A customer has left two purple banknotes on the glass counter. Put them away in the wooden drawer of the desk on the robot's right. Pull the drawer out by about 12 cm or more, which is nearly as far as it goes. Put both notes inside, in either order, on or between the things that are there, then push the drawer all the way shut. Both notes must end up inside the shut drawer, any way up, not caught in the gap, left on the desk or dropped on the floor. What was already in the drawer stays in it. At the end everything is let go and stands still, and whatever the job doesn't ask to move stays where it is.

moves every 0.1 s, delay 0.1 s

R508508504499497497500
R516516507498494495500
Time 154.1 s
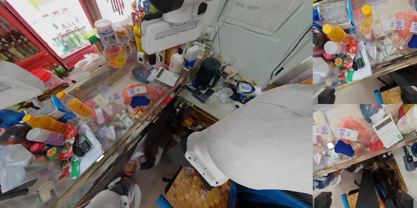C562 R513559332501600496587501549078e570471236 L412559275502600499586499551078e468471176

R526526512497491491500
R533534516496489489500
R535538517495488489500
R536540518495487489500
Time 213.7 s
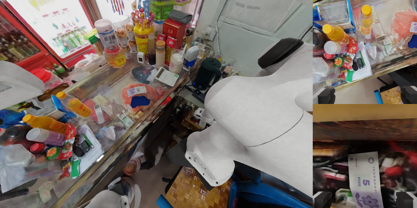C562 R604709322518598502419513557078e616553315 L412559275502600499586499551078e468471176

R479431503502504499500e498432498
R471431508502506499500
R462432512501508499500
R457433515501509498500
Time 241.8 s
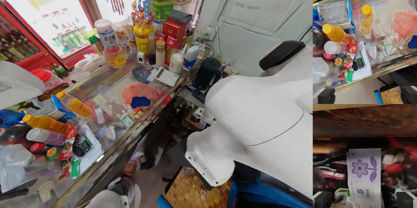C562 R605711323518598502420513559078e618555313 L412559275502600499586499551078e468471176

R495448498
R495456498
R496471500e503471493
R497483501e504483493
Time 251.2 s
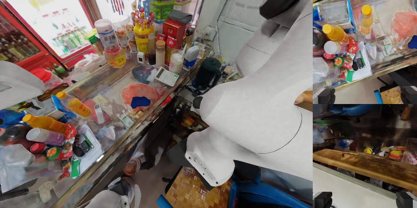C562 R597675323556582511427542554077e594520329 L412559275502600499586499551078e468471176

hold
hold
hold
hold
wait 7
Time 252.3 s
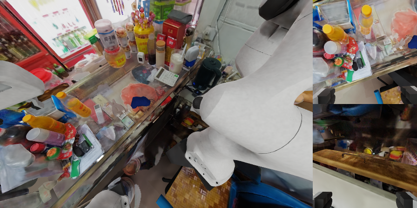C562 R597675323556582511427542554077e594520329 L412559275502600499586499551078e468471176

hold
hold
hold
hold
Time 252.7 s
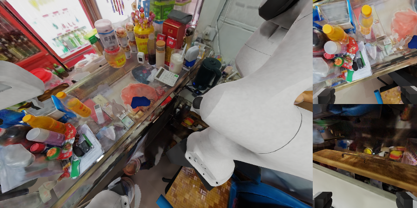C562 R597675323556582511427542554077e594520329 L412559275502600499586499551078e468471176

hold
hold
hold
hold
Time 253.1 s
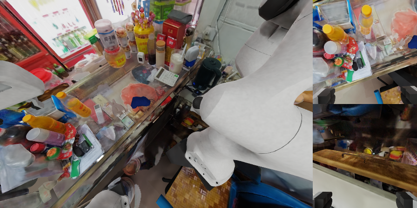C562 R597675323556582511427542554077e594520329 L412559275502600499586499551078e468471176

hold
hold
hold
hold
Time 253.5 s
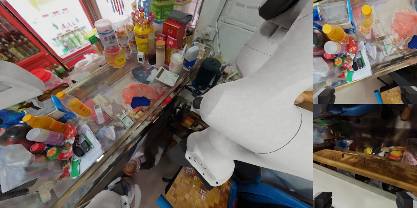C562 R597675323556582511427542554077e594520329 L412559275502600499586499551078e468471176

done
